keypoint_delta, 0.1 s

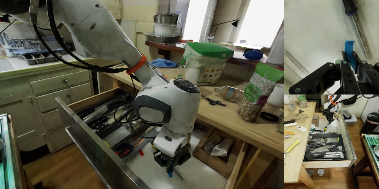R 130 481 329, 2 100 1, 99 -2 11, 12. Camera 335, 3 47 88, 100 -6 0

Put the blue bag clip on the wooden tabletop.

R488469501507499499483501497
